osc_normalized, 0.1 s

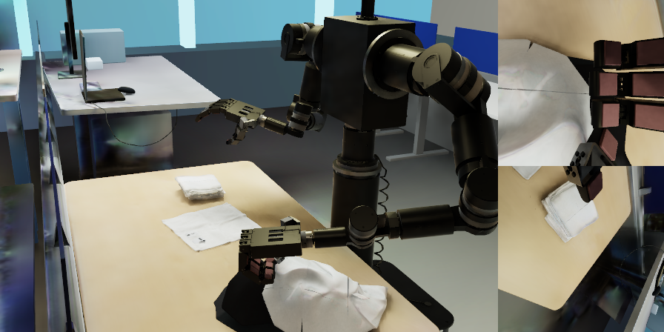R 351 -474 256, 93 2 -37, 1 -100 -1, 117, tips -37 84 167, 68 210 227, 65 238 202, 65 257 170. L 527 392 131, 10 -90 -43, -87 -29 39, 0, tips -17 -101 154, -28 -94 117, -35 -113 94, -33 -132 70. Camera 1034 1673 948, -32 -88 -34, -94 34 0

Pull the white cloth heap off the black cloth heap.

[0.000, 0.000, 0.000, 0.000, 0.000, 0.000, -1.00, 0.000, 0.000, 0.000, 0.000, 0.000, 0.000, 0.000, 0.000, 0.000, 0.000, 0.000, 0.000, 0.001, 0.003, 0.002, 0.002, -0.003, -0.003, 0.98, 0.000, 0.000, 0.000, 0.000, 0.000, 0.000, 0.000, 0.000, 0.000, 0.000, 0.000, 0.000]
